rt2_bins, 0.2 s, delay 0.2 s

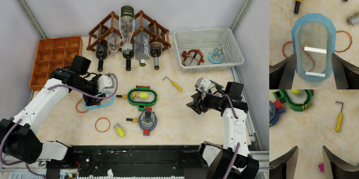R 240 -258 140, 53 72 -44, 82 -56 6, 43. L 257 163 153, 15 -50 -85, -98 -21 -5, 63. Camera -153 -37 957, 48 4 -87, 0 -100 -4

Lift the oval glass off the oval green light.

0 123 140 130 125 130 137 118 124 141 129 128 126 131 191
